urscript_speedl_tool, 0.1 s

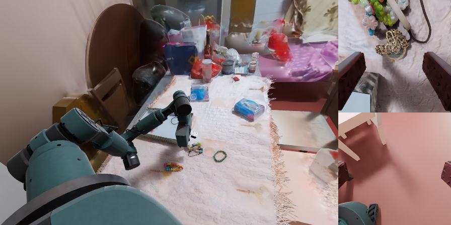R 414 628 -246, 49 77 41, 62 3 -78, 86. L -14 622 525, 1 100 0, -25 0 -97, 51. Base. Head 52 42. Camera 668, -10 62 78, 99 16 0

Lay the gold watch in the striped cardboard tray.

speedl(in_tool([0.000, 0.000, 0.000, 0.00, 0.00, 0.00]), a=5) # right
rq_move(0) # right
speedl(in_tool([0.015, -0.013, 0.015, 0.02, 0.04, 0.02]), a=5) # left
rq_move(100) # left
set_base([0.000, 0.000, 0.00])
set_head([0.00, 0.00])
